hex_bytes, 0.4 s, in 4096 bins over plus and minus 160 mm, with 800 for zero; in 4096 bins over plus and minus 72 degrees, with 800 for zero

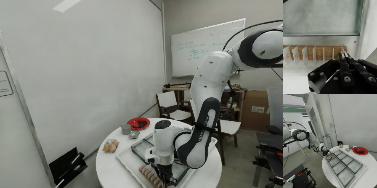R 67 589 436, -1 100 -1, 65 0 -76, 2. Camera 628, -2 24 97, 100 9 0

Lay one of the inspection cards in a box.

8058106388008077FFFF1
